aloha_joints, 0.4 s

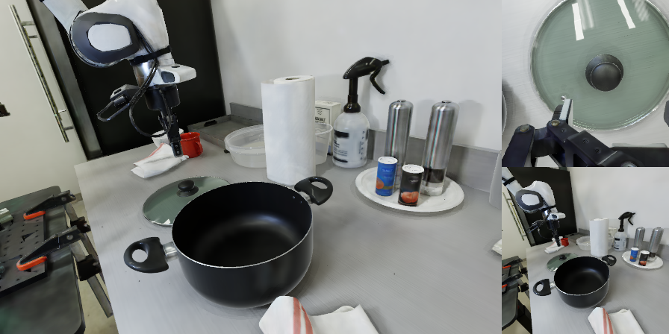R joints -1 9 -5 -145 0 155 10, 466 -43 149, 0 0 -100, 26 96 0, 87. Camera 260 -671 372, 51 75 -42, 79 -60 -11
[-0.010, 0.150, -0.090, -2.526, -0.006, 2.702, 0.168, 0.99]

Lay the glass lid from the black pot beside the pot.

[-0.002, 0.142, -0.099, -2.520, -0.016, 2.688, 0.184, 1.00]
